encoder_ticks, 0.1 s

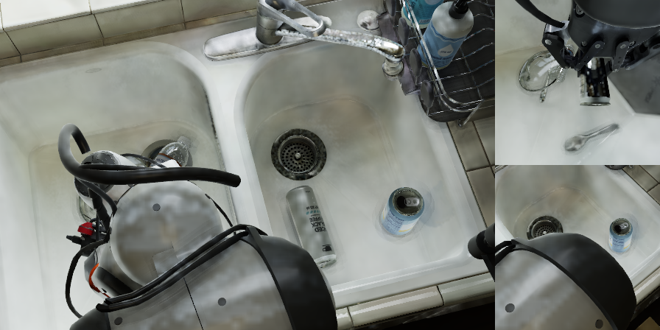R joints -2 9 9 -151 -32 156 68, 407 53 -122, 1 -17 -99, -51 -85 14, 54. Camera 85 -17 1001, 34 -9 -94, -25 -97 0
2029,2147,2155,330,1680,3825,2826,54

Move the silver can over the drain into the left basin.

2063,2277,2089,360,1553,3905,2938,55
